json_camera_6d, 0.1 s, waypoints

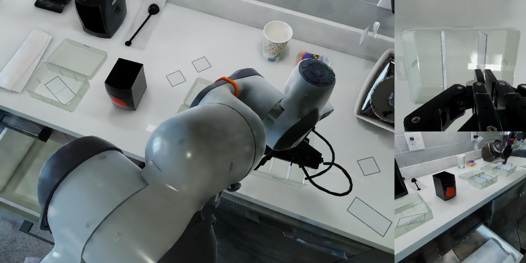R 209 49 956, -1 46 89, -95 -28 13, 5. Camera 962, 0 -45 -89
{"arm": {"position": [0.209, 0.049, 0.956], "rotation": [-0.304, 0.845, -0.440, -0.953, -0.275, 0.129], "gripper": 0.005}}

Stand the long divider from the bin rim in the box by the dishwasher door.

{"arm": {"position": [0.208, 0.050, 0.958], "rotation": [-0.290, 0.850, -0.441, -0.957, -0.263, 0.123], "gripper": 0.000}}
